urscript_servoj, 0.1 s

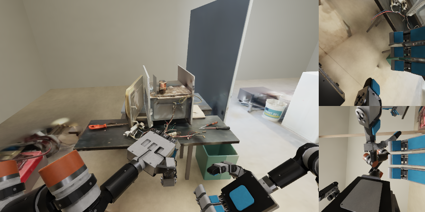R joints 147 -92 66 97 71 -110 -33, 432 -141 129, -12 77 63, 60 -45 66, 35, tips -99 -64 137, -99 -111 135, -73 -128 132, -46 -142 128. L joints -148 -100 -26 99 14 -65 135, 500 -22 87, 14 5 -99, 99 -4 13, 43, tips -101 63 137, -103 121 138, -75 135 136, -44 143 128. Torso joints 350. Base. Camera 117 0 526, 90 1 -43, 1 -100 1
servoj([2.5652, -1.6020, 1.1473, 1.6892, 1.2382, -1.9175, -0.5759]) # right
rq_move(193) # right
set_thumb([-0.099, -0.064, 0.137]) # right
set_index([-0.099, -0.111, 0.135]) # right
set_middle([-0.073, -0.128, 0.132]) # right
set_ring([-0.046, -0.142, 0.128]) # right
servoj([-2.5770, -1.7516, -0.4584, 1.7316, 0.2405, -1.1415, 2.3623]) # left
rq_move(180) # left
set_thumb([-0.101, 0.063, 0.137]) # left
set_index([-0.103, 0.121, 0.138]) # left
set_middle([-0.075, 0.135, 0.136]) # left
set_ring([-0.044, 0.143, 0.128]) # left
set_torso([0.350])
set_base([0.000, 0.000, 0.0000])

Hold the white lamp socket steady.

rq_move(191) # right
set_middle([-0.073, -0.127, 0.132]) # right
rq_move(178) # left
set_thumb([-0.101, 0.064, 0.137]) # left
set_index([-0.102, 0.120, 0.137]) # left
set_middle([-0.074, 0.134, 0.135]) # left
set_base([0.007, -0.007, 0.0094])
